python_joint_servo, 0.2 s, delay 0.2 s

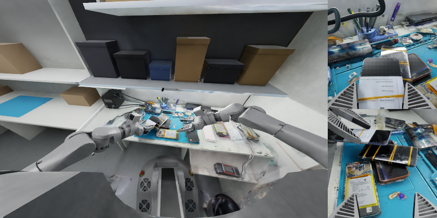R joints -68 -65 -20 -115 34 -26 44, 315 -96 56, 26 73 -63, 94 -34 0, 90. L joints 100 55 0 -138 -46 37 4, 327 135 63, 70 -44 -57, -55 -83 -4, 75. Base. Camera -108 25 590, 75 0 -66, 0 -100 -1
right.servo_j([-1.193, -1.129, -0.351, -2.015, 0.588, -0.447, 0.763])
right.gripper.move(0.090)
left.servo_j([1.737, 0.959, 0.000, -2.404, -0.796, 0.642, 0.078])
left.gripper.move(0.075)
base.move(0.000, 0.000, 0.000)

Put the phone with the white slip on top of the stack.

right.gripper.move(0.091)
left.servo_j([1.481, 0.889, 0.210, -2.356, -0.762, 0.743, 0.083])
left.gripper.move(0.064)
